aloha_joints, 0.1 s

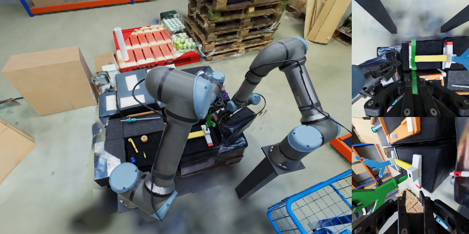R joints -76 -146 -116 -39 146 -10, 390 -211 98, -45 74 -50, -12 -61 -79, 41. L joints -131 -127 -95 -47 90 -221, 405 -128 238, 0 0 -100, 0 100 0, 13. Camera -264 245 1146, 59 -12 -79, -22 -98 -1
[-2.284, -2.220, -1.655, -0.815, 1.570, -3.856, 0.15, -1.330, -2.546, -2.017, -0.675, 2.554, -0.170, 0.47]

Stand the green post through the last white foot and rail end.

[-2.286, -2.224, -1.653, -0.811, 1.572, -3.855, 0.00, -1.330, -2.548, -2.016, -0.677, 2.554, -0.171, 0.47]
